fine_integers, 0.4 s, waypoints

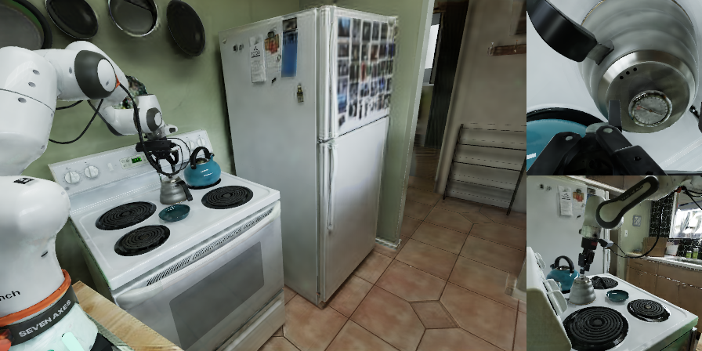R 632 389 153, 13 9 -99, -52 85 1, 57. Camera -77 -600 545, 78 51 -37, 52 -85 -8
63202,38932,15260,-8133,28751,791,5730

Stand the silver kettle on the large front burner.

64411,39664,11431,-8087,28609,783,5771
